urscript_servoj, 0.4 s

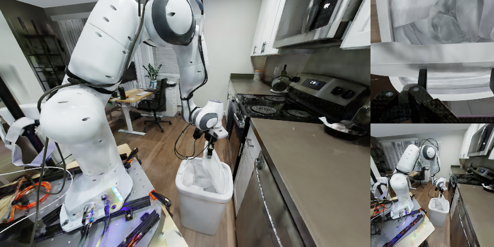R joints -6 36 1 -129 -5 165 53, 521 -39 -130, 0 -1 -100, 81 59 -1, 64. Camera 32 -418 401, 54 70 -46, 79 -61 0
servoj([-0.1063, 0.6315, 0.0238, -2.2468, -0.0830, 2.8844, 0.9306])
rq_move(69)

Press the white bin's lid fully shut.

servoj([0.0945, 0.8516, -0.0068, -2.2593, -0.0427, 3.1182, 1.0740])
